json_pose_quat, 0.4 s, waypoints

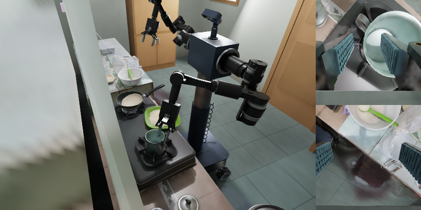R 301 -492 525, 30 0 -95, 61 -76 19, 84. L 531 377 303, 31 16 -94, 64 -76 8, 39. Camera 835 1037 1057, -31 -74 -59, -92 38 0
{"right": {"position": [0.301, -0.492, 0.525], "rotation": [0.051, 0.928, 0.339, 0.145], "gripper": 0.084}, "left": {"position": [0.531, 0.377, 0.303], "rotation": [0.022, -0.922, -0.344, -0.174], "gripper": 0.039}}

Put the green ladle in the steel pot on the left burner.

{"left": {"position": [0.531, 0.377, 0.319], "rotation": [0.022, -0.923, -0.343, -0.172], "gripper": 0.041}}
